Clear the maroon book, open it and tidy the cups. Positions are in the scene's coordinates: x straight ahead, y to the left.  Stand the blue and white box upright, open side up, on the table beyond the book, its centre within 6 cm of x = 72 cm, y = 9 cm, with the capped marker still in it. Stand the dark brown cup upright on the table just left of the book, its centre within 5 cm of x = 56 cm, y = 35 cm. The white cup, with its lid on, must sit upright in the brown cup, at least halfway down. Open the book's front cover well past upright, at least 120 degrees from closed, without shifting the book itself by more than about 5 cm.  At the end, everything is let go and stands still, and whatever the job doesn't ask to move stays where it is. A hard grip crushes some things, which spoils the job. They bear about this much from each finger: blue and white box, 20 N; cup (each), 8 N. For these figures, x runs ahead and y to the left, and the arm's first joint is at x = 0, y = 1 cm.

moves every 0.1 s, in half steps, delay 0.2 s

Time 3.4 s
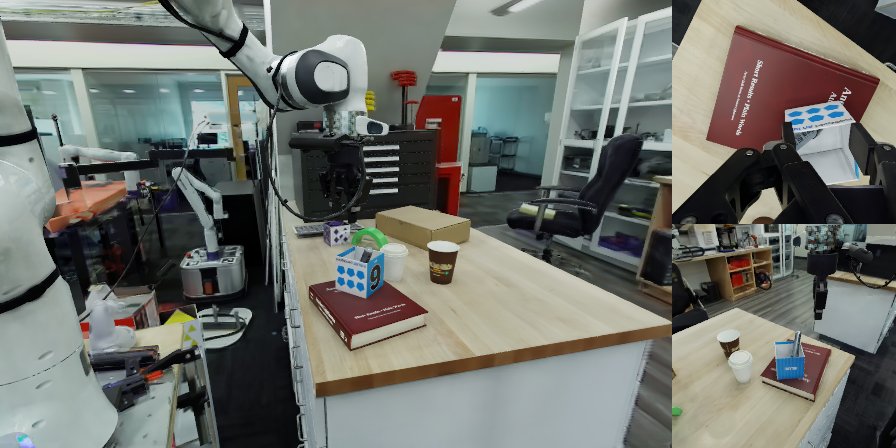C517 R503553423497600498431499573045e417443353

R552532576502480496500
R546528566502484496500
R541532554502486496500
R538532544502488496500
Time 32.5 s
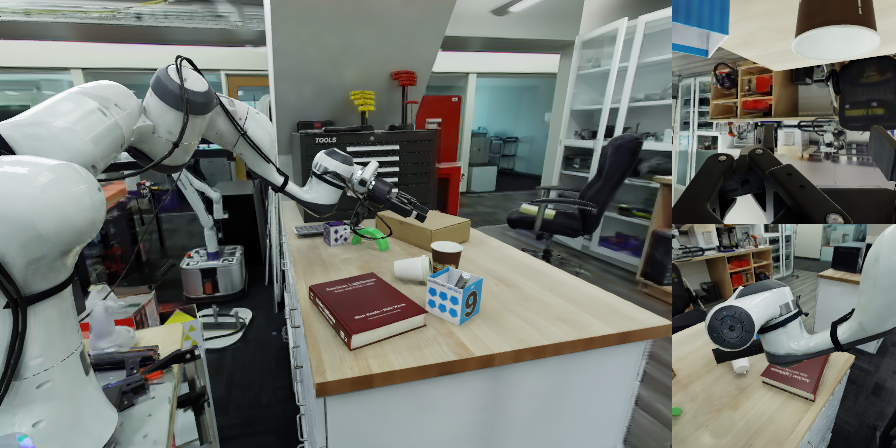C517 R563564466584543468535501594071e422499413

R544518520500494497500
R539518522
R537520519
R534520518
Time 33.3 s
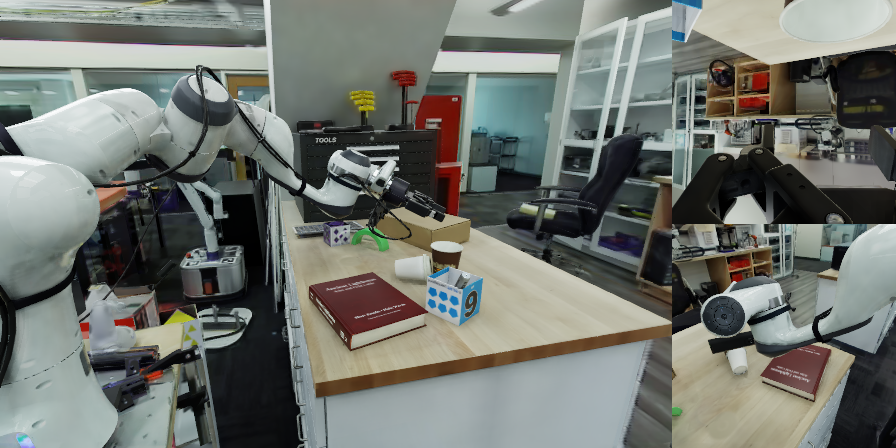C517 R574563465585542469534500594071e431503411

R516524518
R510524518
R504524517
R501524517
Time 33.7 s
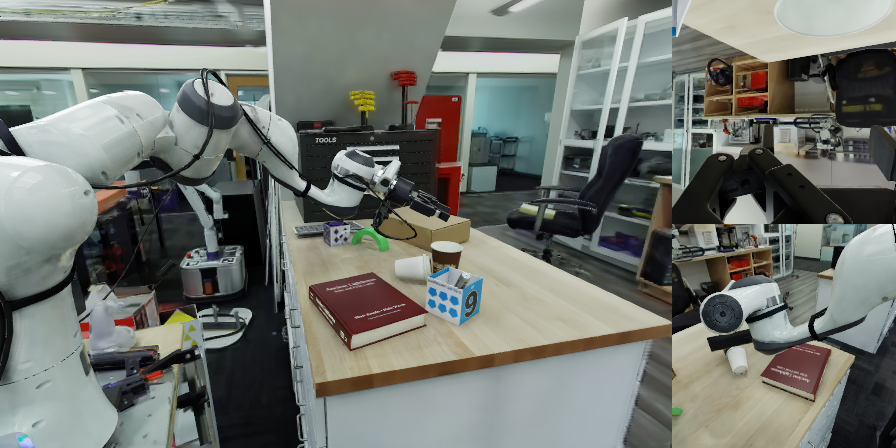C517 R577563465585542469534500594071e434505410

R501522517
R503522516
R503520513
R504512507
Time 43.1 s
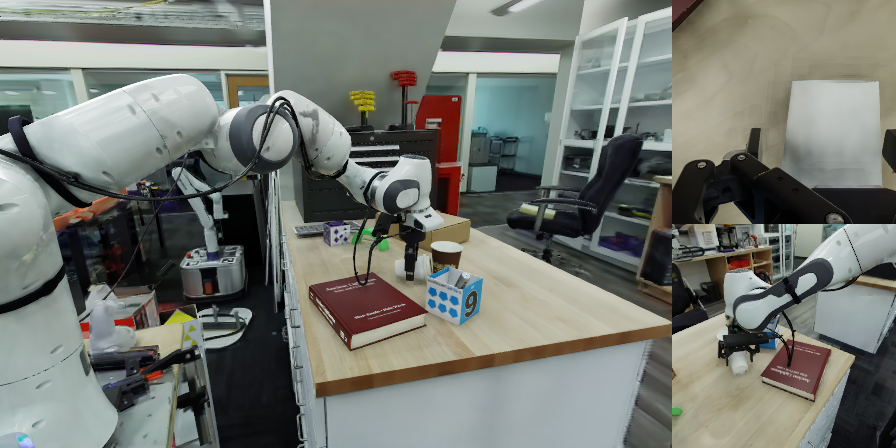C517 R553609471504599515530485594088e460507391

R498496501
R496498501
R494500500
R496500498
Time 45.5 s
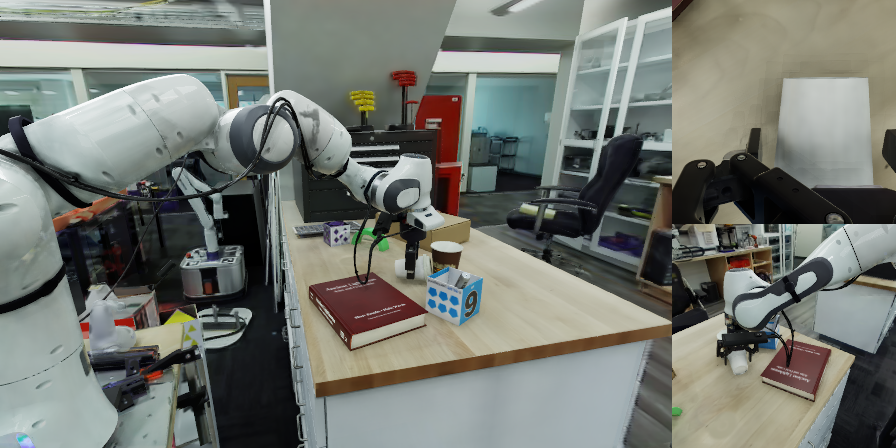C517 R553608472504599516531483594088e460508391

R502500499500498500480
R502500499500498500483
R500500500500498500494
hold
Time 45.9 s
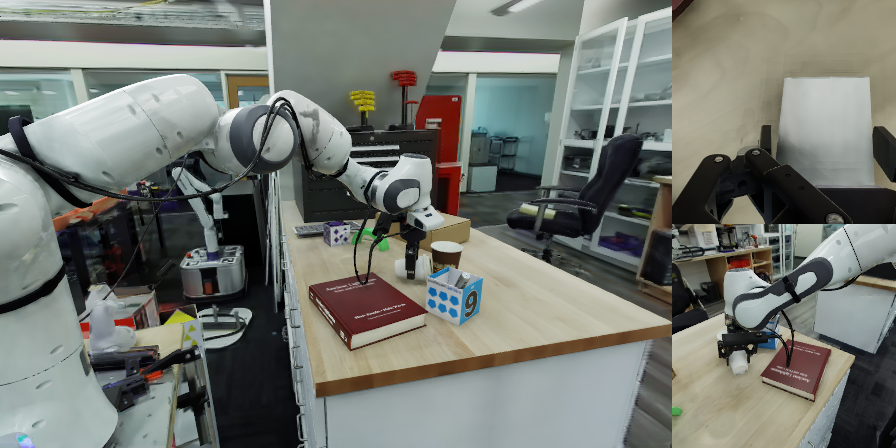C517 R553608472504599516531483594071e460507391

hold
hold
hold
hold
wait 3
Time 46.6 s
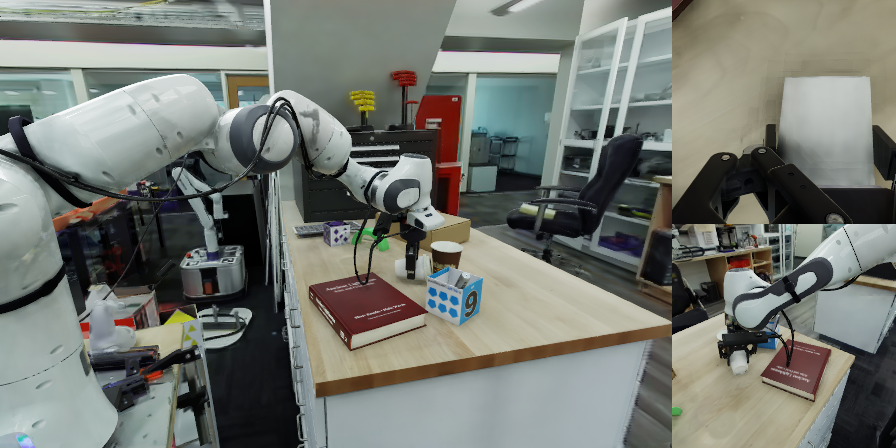C517 R554608472505599516530483594068e460507391

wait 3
R500500500500500500506
R500500500500500500506
hold
hold
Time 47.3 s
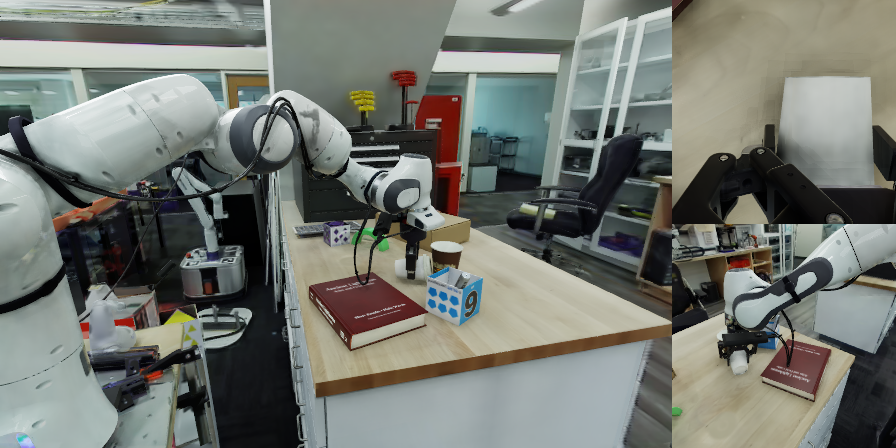C517 R554608472505599516530483594072e460507391

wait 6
R500500500500500500493
R500500500500500500493
R500500500500500500495
hold
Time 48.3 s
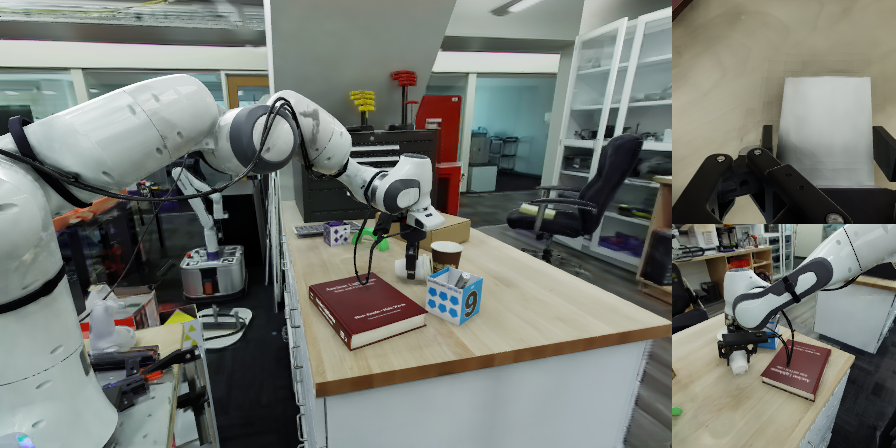C517 R554608472505599516530483594070e460507391

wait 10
R500500500500500500506
R500500500500500500506
hold
hold
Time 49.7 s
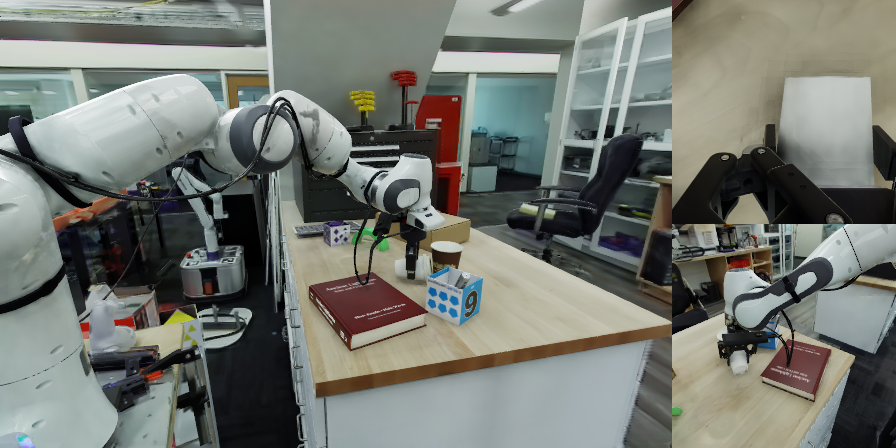C517 R554608472505599516530483594071e460507391

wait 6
R500500500500500500494
R500500500500500500494
R500500500500500500495
hold
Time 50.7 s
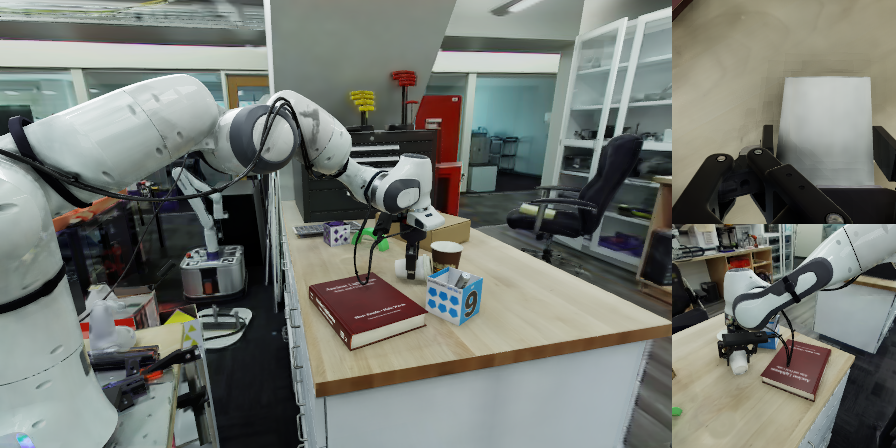C517 R554608472505599516530483594070e460507391

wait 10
R500500500500500500506
R500500500500500500506
hold
hold
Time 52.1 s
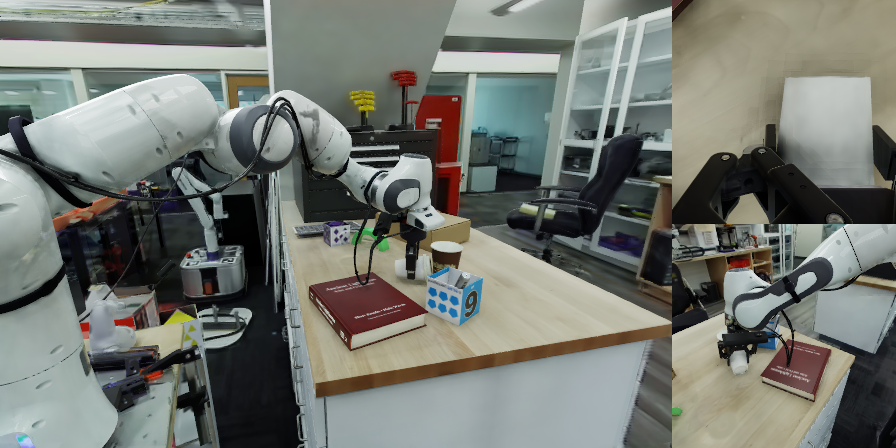C517 R554608472505599516530483594071e460507391

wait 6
R500500500500500500494
R500500500500500500494
R500500500500500500495
hold
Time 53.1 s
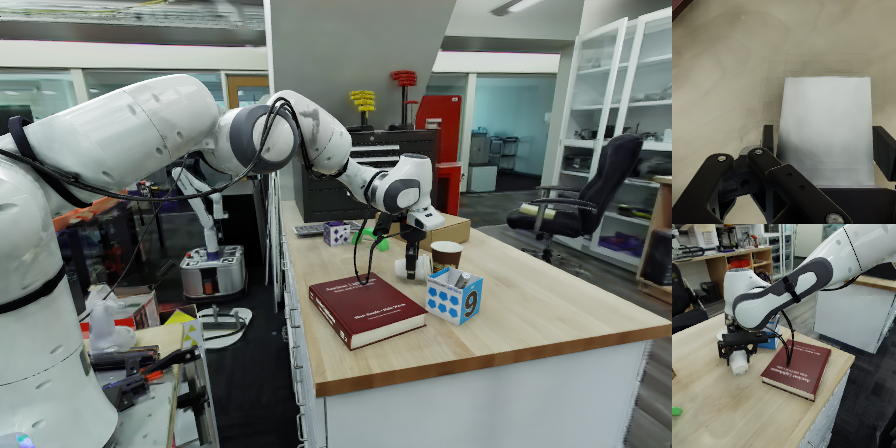C517 R554608472505599516530483594069e460507391

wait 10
R500500500500500500506
R500500500500500500506
hold
hold
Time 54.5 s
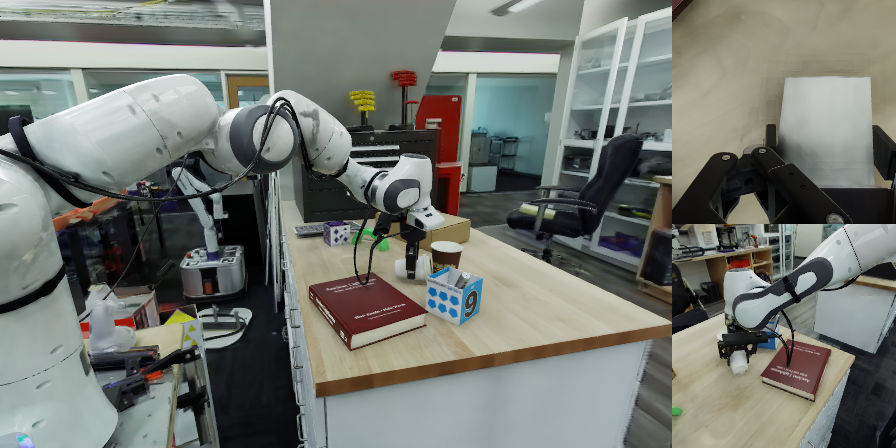C517 R554608472505599516530483594070e460507391

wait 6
R500500500500500500494
R500500500500500500494
R500500500500500500495
hold
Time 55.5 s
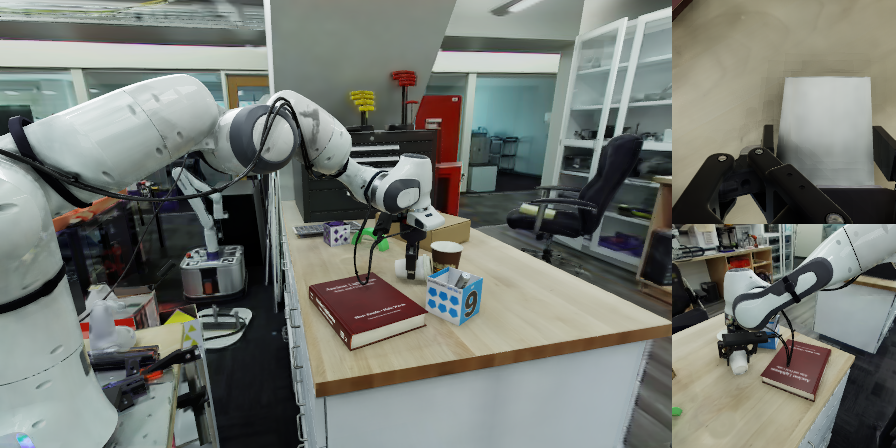C517 R554608472505599516530483594069e460507391

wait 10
R491486502499502498500
R482472507498502494500
R474456509497502490500
R468444509494502487500
R469430500488504476500
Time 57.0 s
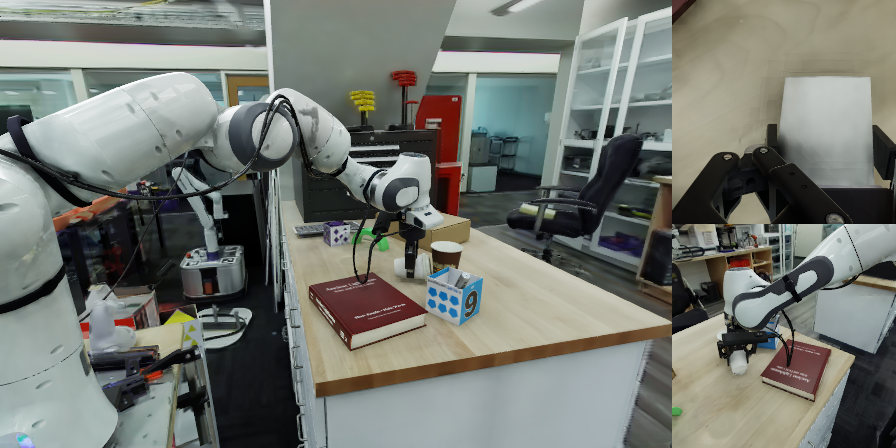C517 R553607473505598516529483594066e459505392

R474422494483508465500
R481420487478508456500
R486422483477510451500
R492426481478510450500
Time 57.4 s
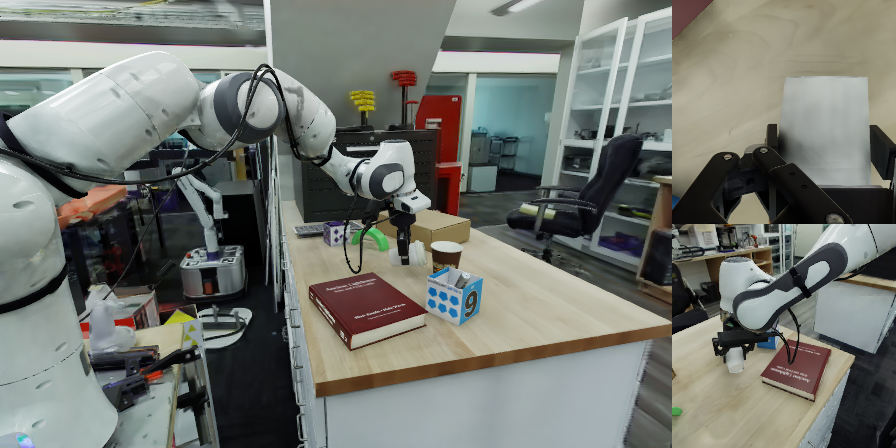C517 R550597476517598512527483595066e452495395

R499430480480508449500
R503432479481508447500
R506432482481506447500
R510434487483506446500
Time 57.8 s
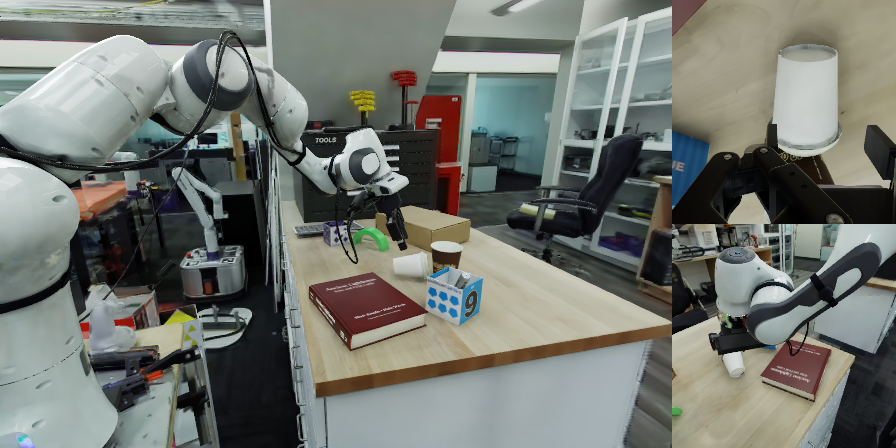C517 R549586475541591500525488596066e439486400

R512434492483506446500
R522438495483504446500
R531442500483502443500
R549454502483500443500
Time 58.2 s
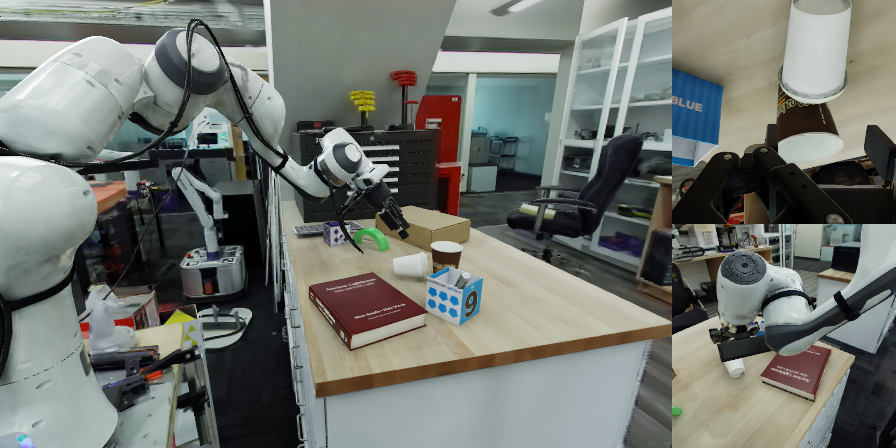C517 R550576472562578489526493596066e427484405

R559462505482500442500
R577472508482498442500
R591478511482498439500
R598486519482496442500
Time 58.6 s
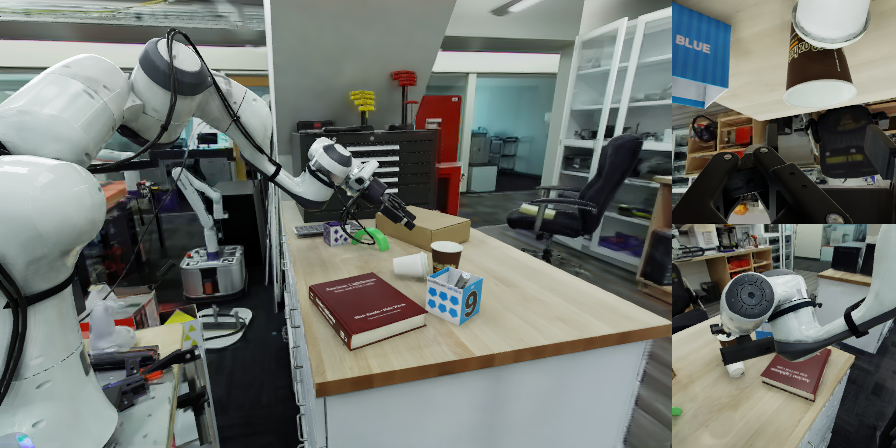C517 R555569467578559480528497596066e420489411

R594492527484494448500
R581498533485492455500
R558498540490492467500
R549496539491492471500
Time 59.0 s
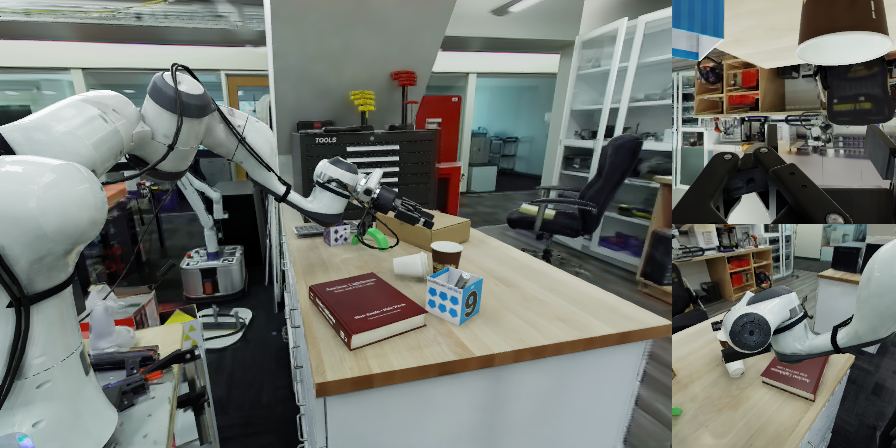C517 R567567463588538473529499596066e420503415

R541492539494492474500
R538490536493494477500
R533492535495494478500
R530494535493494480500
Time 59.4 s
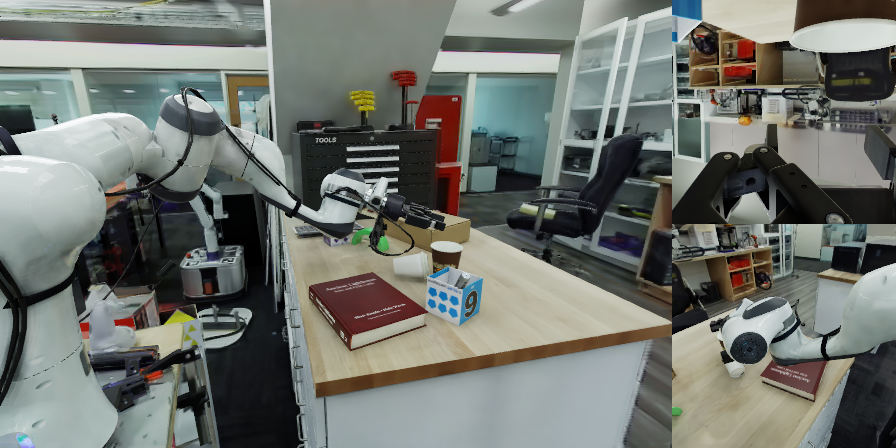C517 R574568462592528473528500596066e423512416

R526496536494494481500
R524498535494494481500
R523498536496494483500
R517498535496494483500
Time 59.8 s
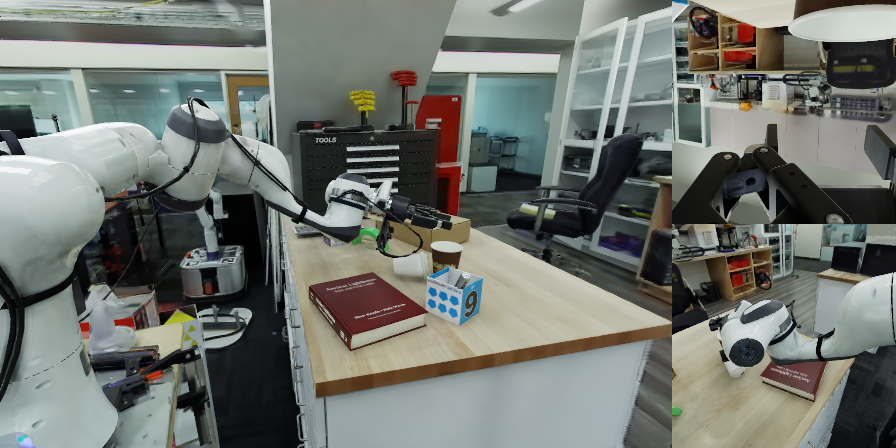C517 R578567462593522472529501596066e426517415

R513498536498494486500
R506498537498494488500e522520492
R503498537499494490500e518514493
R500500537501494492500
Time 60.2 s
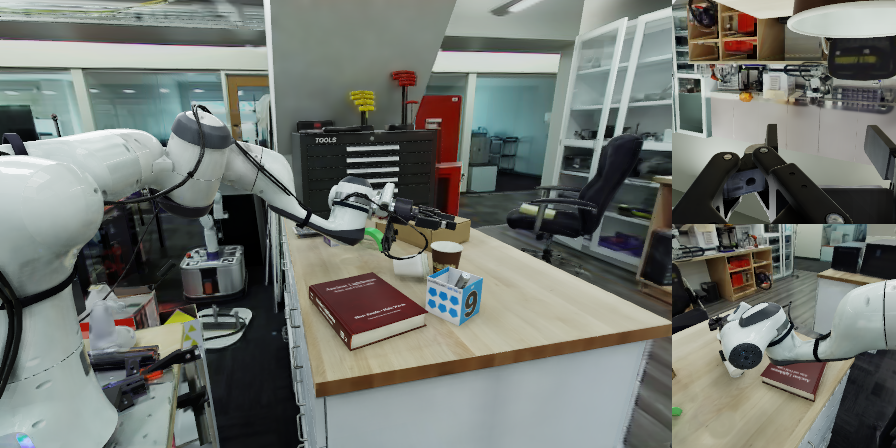C517 R580567461594518471529501596066e428520415

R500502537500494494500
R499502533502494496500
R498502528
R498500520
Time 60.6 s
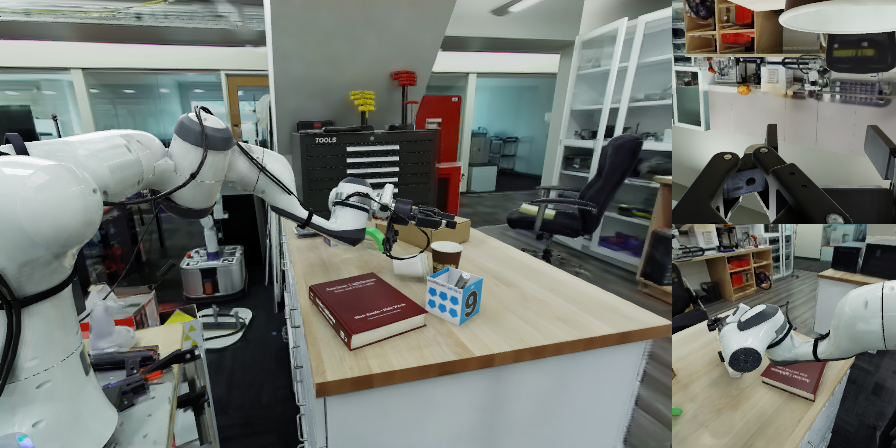C517 R581567463595515472528501596066e429520414

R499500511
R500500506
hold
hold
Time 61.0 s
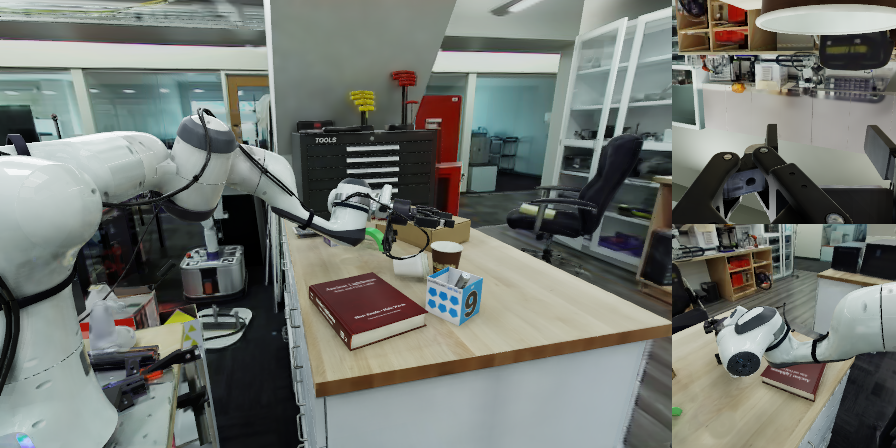C517 R581567466596514474526500597066e430521414

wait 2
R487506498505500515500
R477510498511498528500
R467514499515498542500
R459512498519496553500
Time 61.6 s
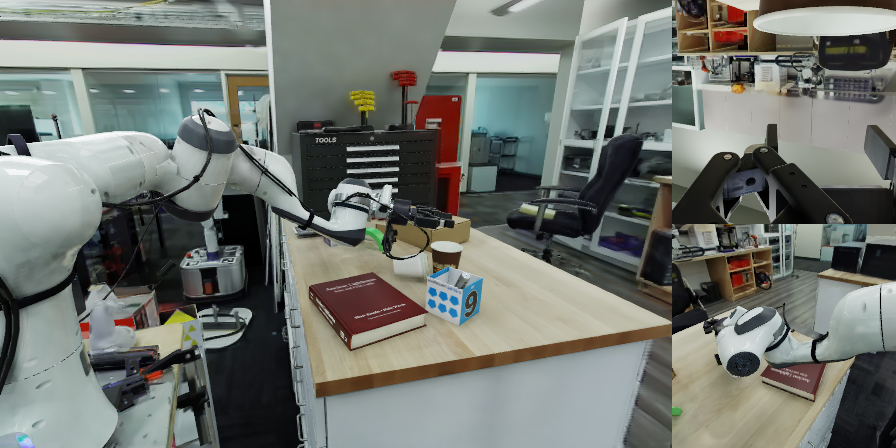C517 R581568467595515474526499597066e430520414

R453512498520496557500
R449516496522494560500
R444524496521494561500
R441528495521492561500
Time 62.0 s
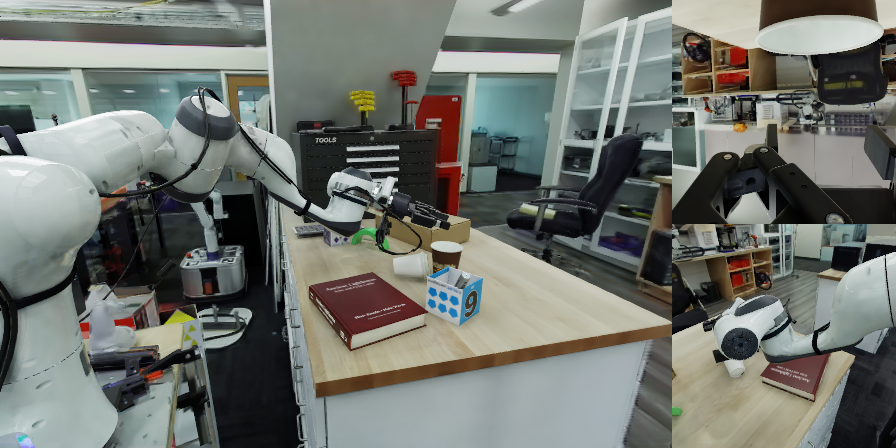C517 R578569467591534476527496596066e431511413

R439530497521490561522
R438532501522490560522
R438532501522490557519
R435532501522490557509
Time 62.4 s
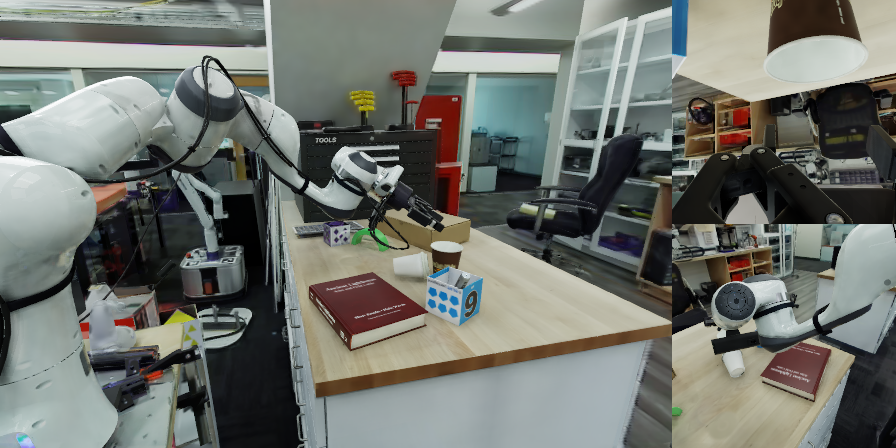C517 R573571467579558481528493596074e435498408

R433534499521490556500
R429536497520490557500
R426538497518492558500
R425538498518492558500
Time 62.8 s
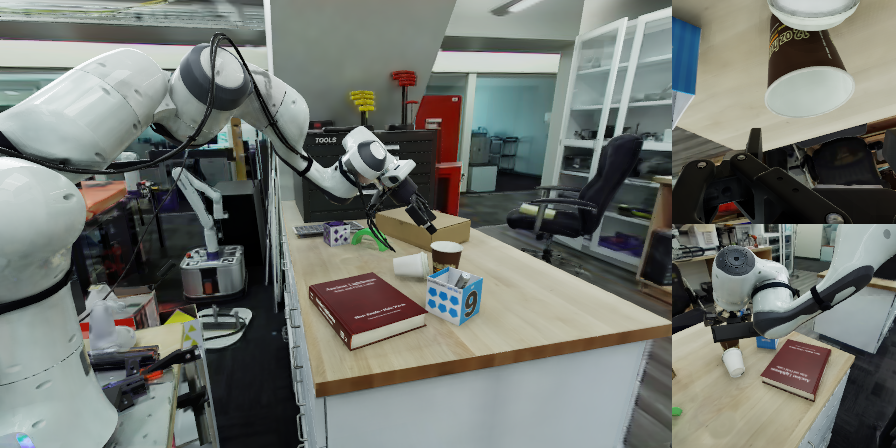C517 R568573468563577491527488596088e441489401

R428538501518490555500
R430538504518490555500
R436542508519490553500
R440542509519492550500
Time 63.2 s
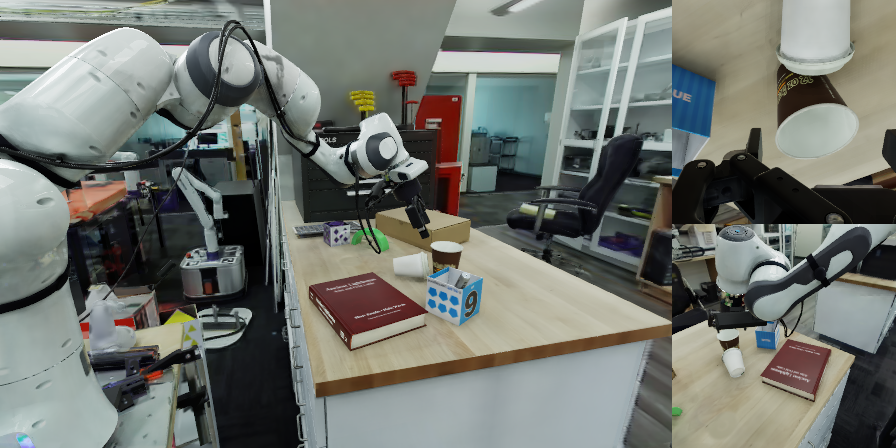C517 R562577467542591501529486595088e447485394

R449538512514492538500
R456540514512492532500
R460542518509492526500
R462546520508492525500
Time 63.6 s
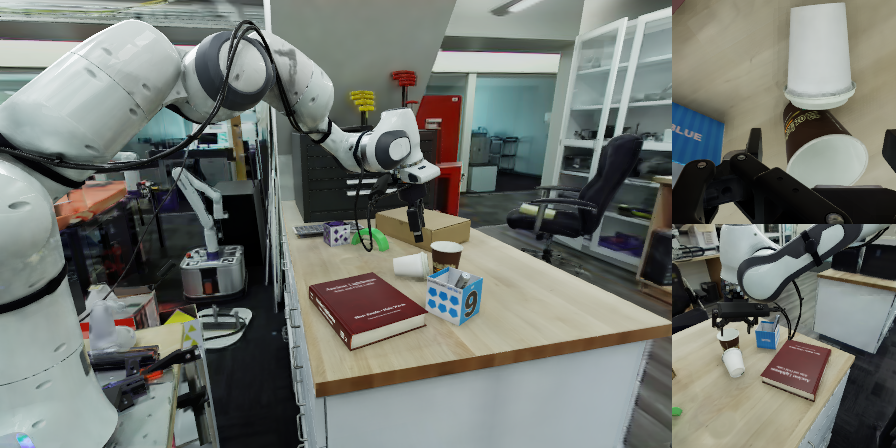C517 R558579467522597509531484594088e452485389

R467550520508492525500
R469552519508494525500
R473550518508494522500
R476542518506494516500
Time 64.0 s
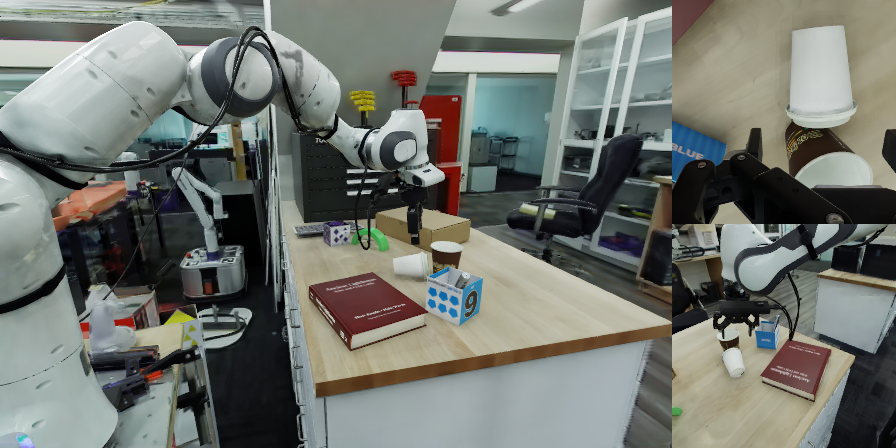C517 R555581467512598513531484594088e455486387

R476536518505494512500
R474532519504494507500
R473530518504494507500
R473530518502494509500
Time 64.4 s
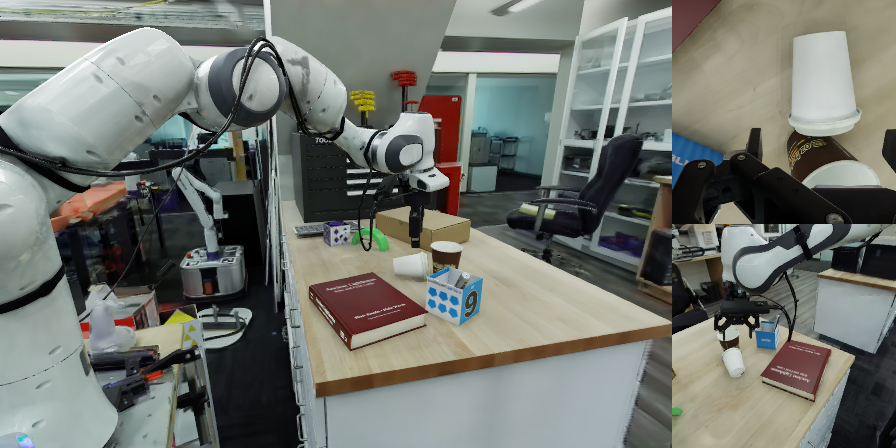C517 R555583467508599515532484593088e457489387

R479528513501496507500
R488520508
R495510504
hold
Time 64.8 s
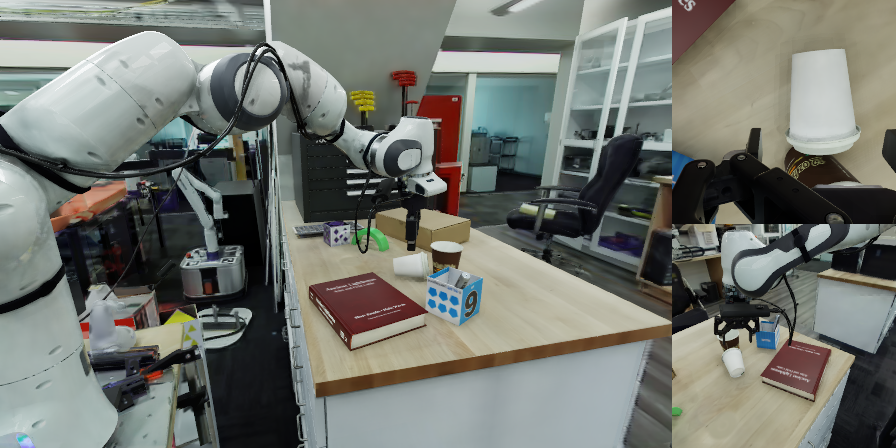C517 R552586469504599516531483594088e457491387

R502496499
R502494496
R502496496
R499498496
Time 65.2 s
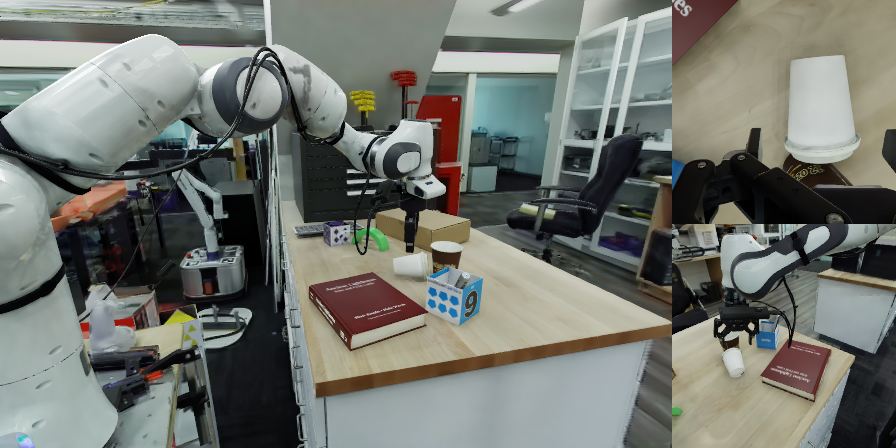C517 R552587470503599516530483594088e457492388

hold
hold
hold
hold
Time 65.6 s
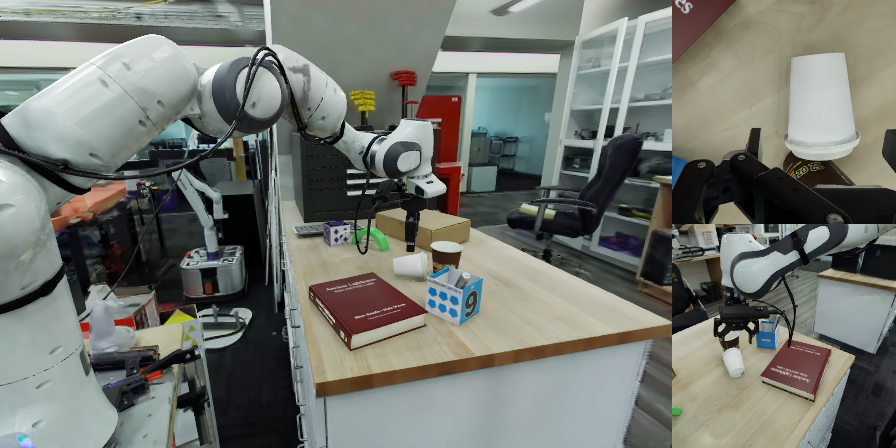C517 R552587470504599516530484594088e457492388

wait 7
R508516512499492498500
R518532527497486497500
R523556536497484497500
R530576538497486497500
R530570532499490496500
R531568527500492494500
R528560521500494494500
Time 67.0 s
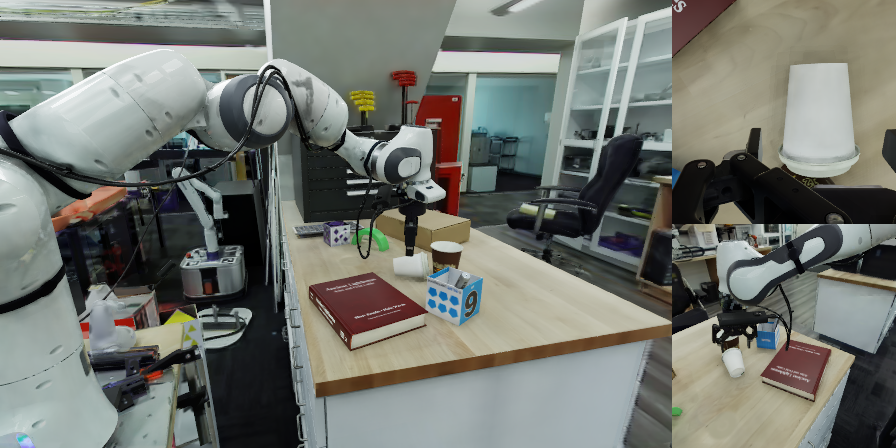C517 R551593472502599515525486596088e458498390

R526550518500496494500
R524536516500496494500
R522532513
R520528512
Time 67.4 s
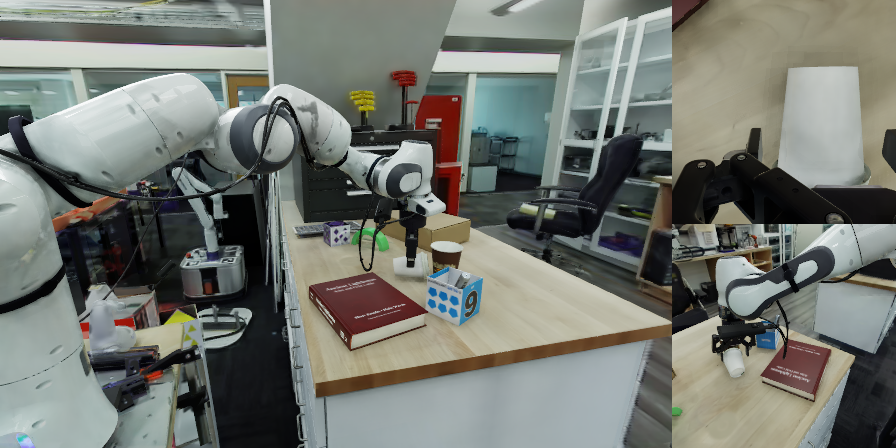C517 R553601474502599514524486596088e460508391

R518526508
R518526506
R518522506
R517522504
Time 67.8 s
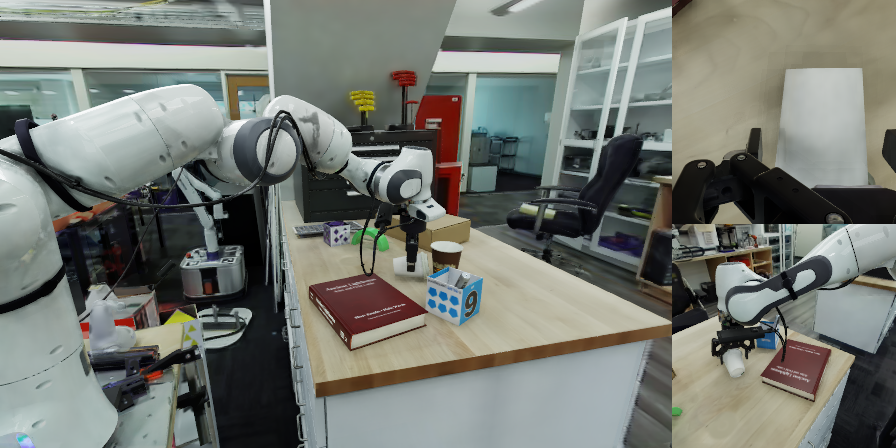C517 R553605475502599515523485596088e460512392

R515524503
R516522500
R517518501
R518512503
